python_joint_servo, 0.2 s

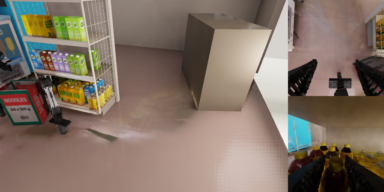R joints 53 120 61 77 43 -13, 403 -76 245, 96 14 23, 14 -99 1, 50. L joints 12 78 98 -83 6 11, 282 463 310, 45 -1 -89, -1 -100 0, 94. Camera -907 -1571 1074, 80 27 -53, 32 -95 0
right.servo_j([0.932, 2.087, 1.073, 1.337, 0.756, -0.227])
right.gripper.move(0.050)
left.servo_j([0.203, 1.364, 1.713, -1.454, 0.101, 0.184])
left.gripper.move(0.094)

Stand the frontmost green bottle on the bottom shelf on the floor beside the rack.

right.servo_j([0.932, 2.083, 1.066, 1.339, 0.757, -0.226])
right.gripper.move(0.006)
